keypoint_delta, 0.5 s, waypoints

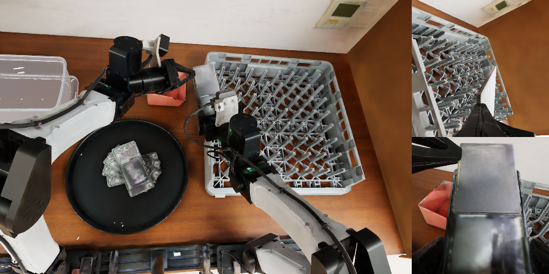R 106 574 340, -28 34 90, 95 -6 31, 73. L 38 533 411, 86 25 44, 40 -87 -30, 1. Camera 760, 14 91 39, 99 -15 0

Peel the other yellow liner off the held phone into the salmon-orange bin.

R499501500518500506482502494 L490513472479485539483478535
